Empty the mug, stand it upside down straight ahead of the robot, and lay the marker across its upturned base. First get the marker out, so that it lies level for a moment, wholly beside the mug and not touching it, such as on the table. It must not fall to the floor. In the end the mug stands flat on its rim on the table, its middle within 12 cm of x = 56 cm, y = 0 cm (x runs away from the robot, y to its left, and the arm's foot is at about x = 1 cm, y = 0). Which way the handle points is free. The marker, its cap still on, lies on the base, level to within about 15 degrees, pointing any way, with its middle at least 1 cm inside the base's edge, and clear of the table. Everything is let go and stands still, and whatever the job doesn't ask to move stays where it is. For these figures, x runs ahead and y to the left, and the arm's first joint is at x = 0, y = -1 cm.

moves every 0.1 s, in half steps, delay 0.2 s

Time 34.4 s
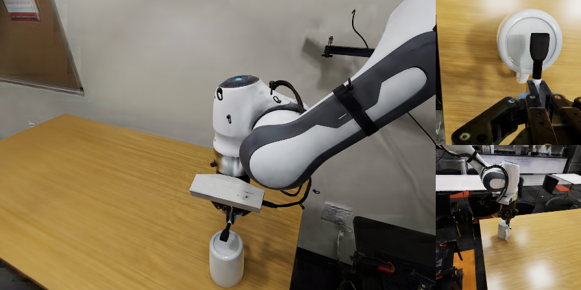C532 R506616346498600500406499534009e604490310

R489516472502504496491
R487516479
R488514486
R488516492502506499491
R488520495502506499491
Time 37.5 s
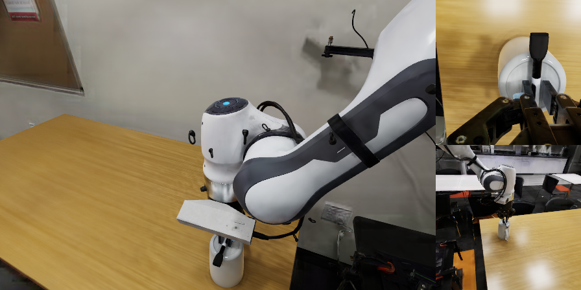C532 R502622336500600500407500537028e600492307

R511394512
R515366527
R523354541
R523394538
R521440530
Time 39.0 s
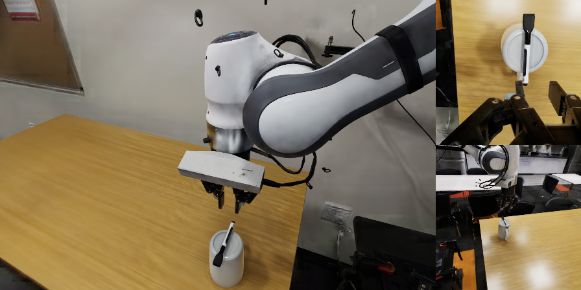C532 R505598341500600500407500536036e612487309

hold
hold
hold
hold
hold
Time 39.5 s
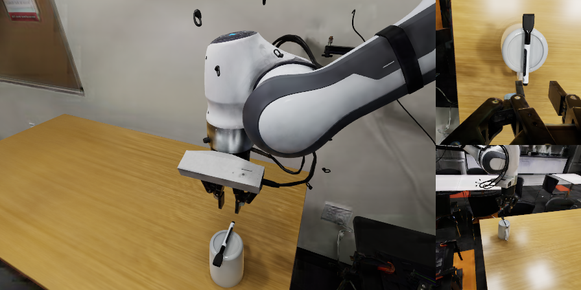C532 R505598341500600500407500536035e612487309

hold
hold
hold
hold
hold
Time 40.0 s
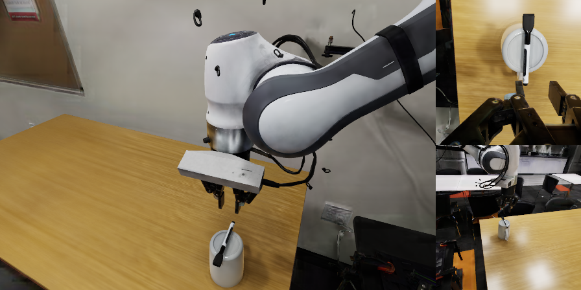C532 R505598341500600500407500536036e612487309

done
